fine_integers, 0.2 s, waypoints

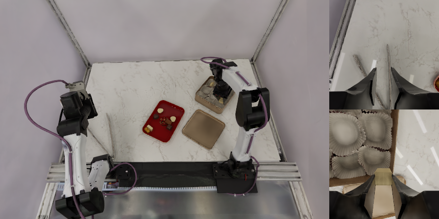R 365 -285 100, 16 -37 -92, -57 -79 22, 26. L 237 365 234, 79 20 -58, 25 -97 0, 23. Camera -190 -5 945, 50 4 -86, 0 -100 -4
36489,-28468,10030,26825,-8130,3753,2619,23713,36517,23358,-26768,-3499,-13717,2304

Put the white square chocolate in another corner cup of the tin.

37227,-28244,8293,26768,-8542,3989,1564,23713,36512,23370,-26761,-3499,-13723,2348
